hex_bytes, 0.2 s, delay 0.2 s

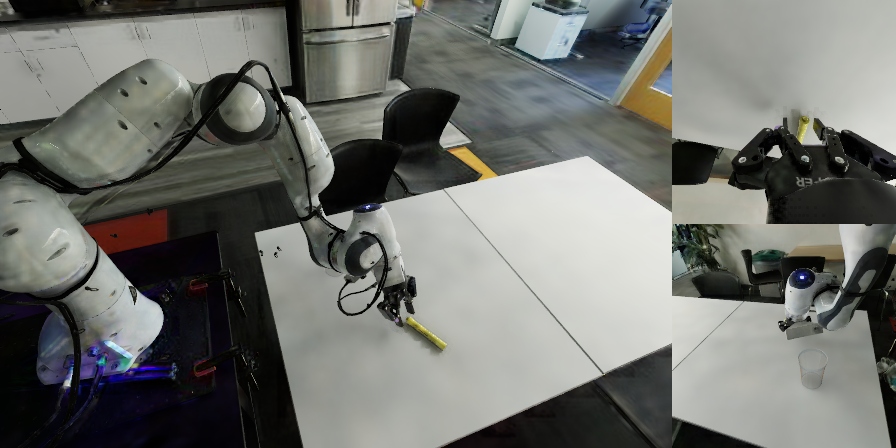R 200 822 432, 34 87 -35, 69 2 72, 50. Camera 849, 1 72 69, 100 -1 0

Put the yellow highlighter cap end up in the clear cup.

7FE8057F7800800800701
